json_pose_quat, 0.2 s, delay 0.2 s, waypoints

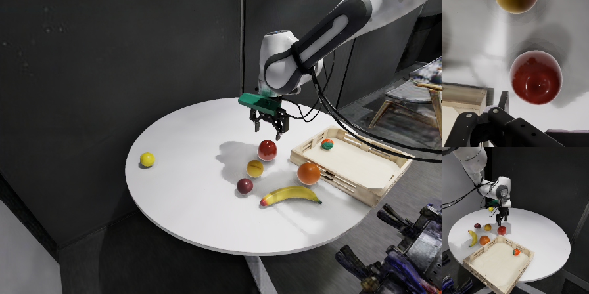R 682 2 95, 1 -1 -100, 98 18 1, 88. Camera 207 530 533, 68 -46 -57, -58 -81 -4
{"arm": {"position": [0.682, 0.002, 0.095], "rotation": [0.006, 0.642, 0.767, 0.000], "gripper": 0.088}}

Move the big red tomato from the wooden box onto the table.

{"arm": {"position": [0.671, 0.001, 0.121], "rotation": [-0.002, 0.637, 0.771, -0.002]}}
